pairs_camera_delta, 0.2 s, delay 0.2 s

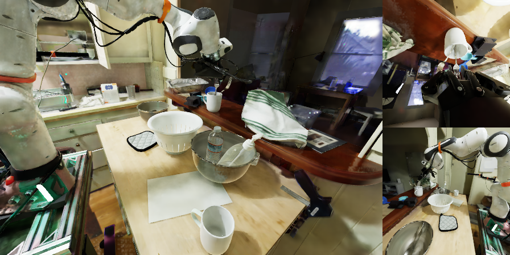R 133 -241 803, 27 40 87, -90 -22 38, 35. Camera 473, 3 -89 -46

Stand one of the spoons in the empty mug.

position x=-58 y=-59 z=-16 rotation rx=-3.2 ry=+13.9 rz=+8.0 grip=-1
